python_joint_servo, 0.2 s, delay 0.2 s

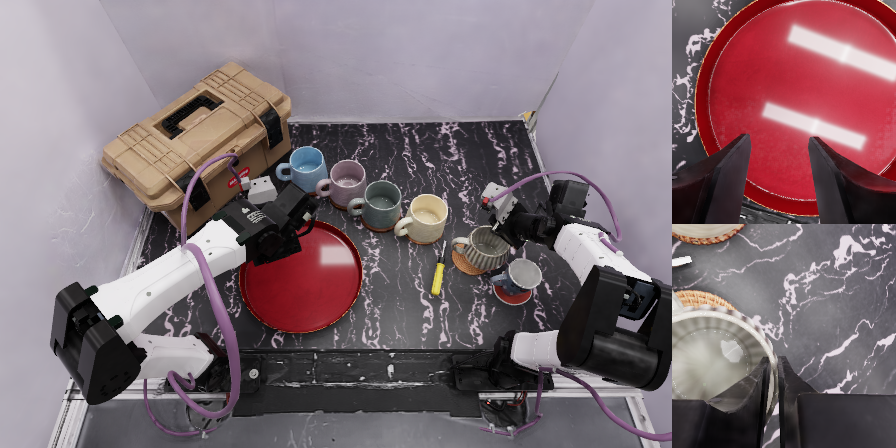R joints -20 79 41 -21 -37 -68, 314 -337 83, 59 43 -68, 76 -58 29, 7. L joints -43 76 62 -58 -31 -58, 233 171 152, 54 20 -82, 35 -94 0, 42. Camera -126 22 852, 51 2 -86, 0 -100 -3
right.servo_j([-0.342, 1.377, 0.721, -0.374, -0.653, -1.190])
right.gripper.move(0.007)
left.servo_j([-0.746, 1.332, 1.084, -1.008, -0.538, -1.007])
left.gripper.move(0.042)

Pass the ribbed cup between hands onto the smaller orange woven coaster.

right.servo_j([-0.341, 1.387, 0.687, -0.330, -0.804, -1.203])
right.gripper.move(0.000)
